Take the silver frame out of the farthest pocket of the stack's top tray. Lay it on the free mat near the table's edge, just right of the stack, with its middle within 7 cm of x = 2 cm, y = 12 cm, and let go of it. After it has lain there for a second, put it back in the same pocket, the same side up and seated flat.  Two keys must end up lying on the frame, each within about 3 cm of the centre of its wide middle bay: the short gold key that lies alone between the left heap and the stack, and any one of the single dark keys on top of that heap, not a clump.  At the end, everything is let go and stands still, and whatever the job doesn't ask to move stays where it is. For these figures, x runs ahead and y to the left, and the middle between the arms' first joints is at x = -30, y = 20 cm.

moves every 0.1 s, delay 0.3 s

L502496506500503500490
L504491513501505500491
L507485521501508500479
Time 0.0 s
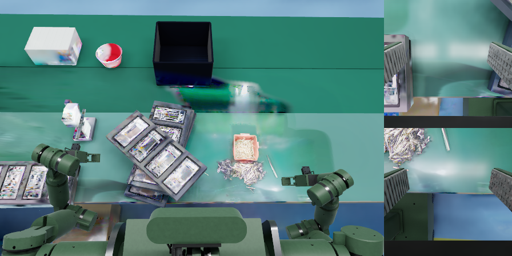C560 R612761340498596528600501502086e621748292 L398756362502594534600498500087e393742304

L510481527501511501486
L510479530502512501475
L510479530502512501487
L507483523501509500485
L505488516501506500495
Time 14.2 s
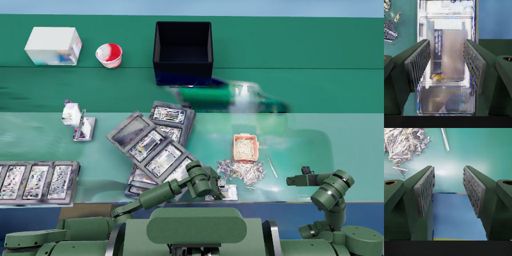C560 R612761340498596528600501503033e632746290 L544799339541591500501500400040e447734299

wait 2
L499487504e500496506
L496454510499498499500e499487520
L491421511499497499500e497477532
L485408506500500500500e497470537
L482419500502502500500e496470532
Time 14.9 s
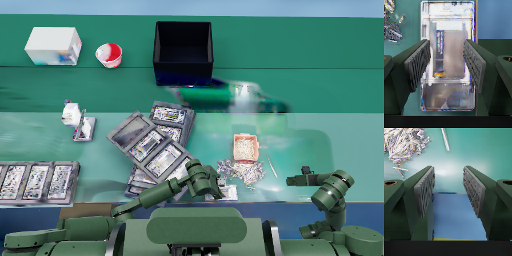C560 R612761340498596528600501502033e632745290 L543793340541591500501499400040e446733301

L485447498503502500500e496480521
L494480500e499491508
L499497501
hold
hold
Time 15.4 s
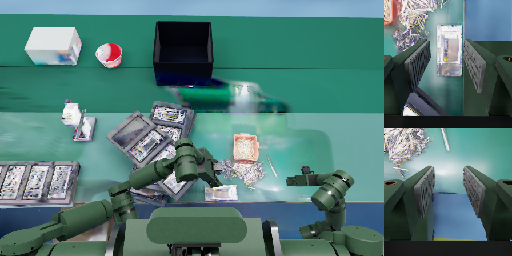C560 R612761340498596528600501502033e632745290 L536757340541591500500500400040e444721315

hold
L491502507499500501500e494500504
L466505525e477502513
L440503543499499501500e458503521
L426496553e449499524
L431488550501499499500e451495521
L454488533e466496513
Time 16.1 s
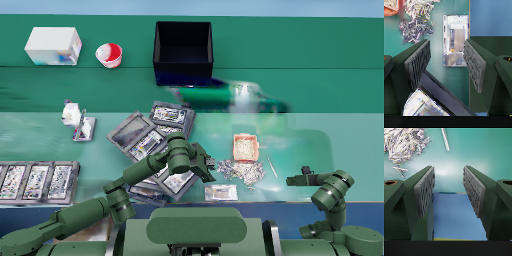C560 R612761340498596528600501502033e632745290 L525758348540592499500499400040e438721319

L481495513e486498505
L497499502
hold
hold
hold
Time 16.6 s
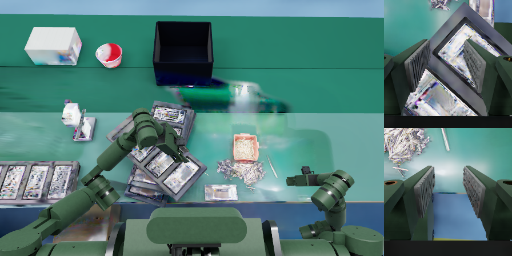C560 R612761340498596528600501502033e632745291 L502754364541591500501499400040e421720326

R498501501e499500501
R493503505499501501500e497500503
R485506509497501503500e493499507
R477509513495502505500e489499510
R469512517494503505500e485498513
R464513518493503505500e483498514
R458516519492504506500e480497516
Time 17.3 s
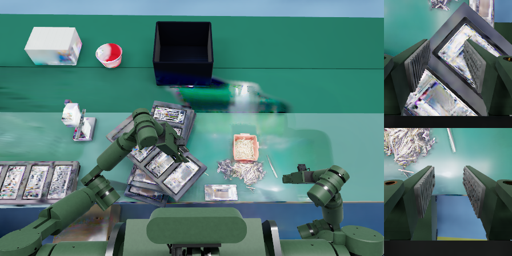C560 R607763343495597525600505501033e630745292 L502754364541591500501499400040e421720327

R453517520492504507500e478496516
R450517518490505506500e476494518
R448518517490506505500e475491520
R445519516490506504500e473490519
R444520512489506503500e471488519
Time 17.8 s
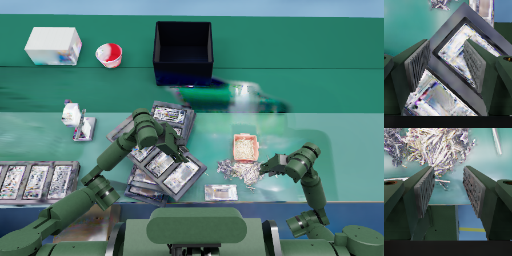C560 R585772353485598511598516491033e619743301 L502754364541591500501499400040e421720327

R445520510489507503500e471487518
R449519507489508501500e472486516
R452518504490508499500e472484516
R456519502491509499500e473484513
R461518501492509498500e474484511
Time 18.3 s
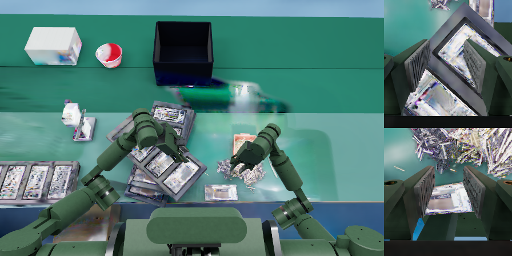C560 R555783360479598494595519474033e605737310 L502754364541591500501499400040e421720327

R465517500492509497500e474483511
R470515499494508497500e476484508
R477515499495508496500e479485506
R482513499496507496500e481486505
R486511499496507496500e484488504
